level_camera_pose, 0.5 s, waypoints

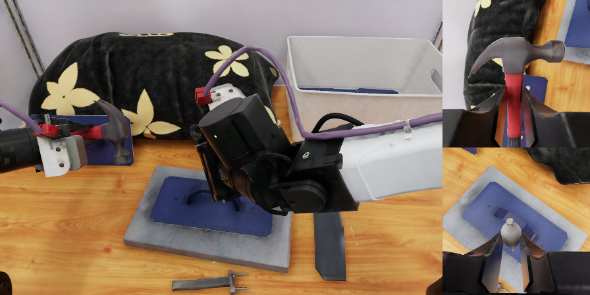R -13 407 387, -39 49 78, 89 -3 46, 23. L -232 356 435, 73 29 61, 11 84 -54, 22. Camera 549, -1 67 75, 100 2 0
R497602347461549578589497546023 L442589359573529561511584446022

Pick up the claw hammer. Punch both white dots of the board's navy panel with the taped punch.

R513609344471581552582493556000 L436593353561552560531554422000
